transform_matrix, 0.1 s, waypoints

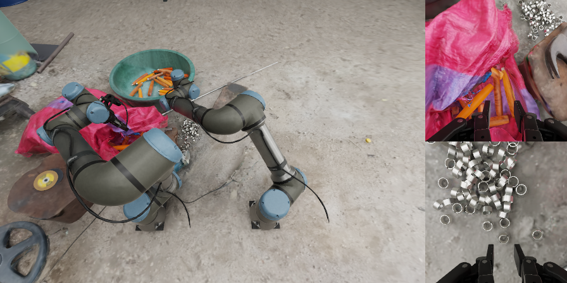R 672 155 54, -1 0 -100, 0 100 0, 32. L 399 437 240, 17 -20 -96, -54 -84 8, 36. Camera -199 -45 1006, 55 1 -84, -1 -100 -2
right matrix: -1.000 0.003 -0.006 0.672 0.003 1.000 0.005 0.155 0.006 0.005 -1.000 0.054; gripper: 0.032
left matrix: 0.827 -0.535 0.171 0.399 -0.503 -0.841 -0.200 0.437 0.251 0.079 -0.965 0.240; gripper: 0.036

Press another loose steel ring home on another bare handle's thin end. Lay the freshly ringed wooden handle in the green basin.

right matrix: -1.000 0.016 -0.007 0.672 0.016 1.000 0.002 0.156 0.007 0.002 -1.000 0.054
left matrix: 0.871 -0.452 0.192 0.359 -0.419 -0.888 -0.190 0.447 0.257 0.085 -0.963 0.140
